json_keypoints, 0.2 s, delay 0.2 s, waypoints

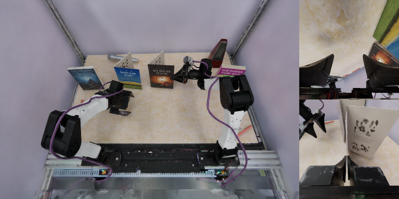R 452 -92 128, 16 98 -6, 98 -17 -8, 2. L 300 167 71, 38 -13 -92, 90 -19 40, 90. Camera -108 20 863, 48 3 -87, 0 -100 -4
{"right": {"points": [432.5, -209.7, 135.2, 441.0, -89.7, 129.0, 462.9, -93.4, 127.2]}, "left": {"points": [254.5, 182.9, 181.2, 349.0, 156.6, 93.1, 250.7, 177.4, 49.5]}}

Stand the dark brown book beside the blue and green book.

{"right": {"points": [428.0, -207.2, 124.2, 440.2, -87.6, 116.8, 459.7, -91.4, 115.0]}, "left": {"points": [253.7, 183.6, 180.7, 348.4, 156.5, 92.9, 250.3, 177.8, 48.9]}}
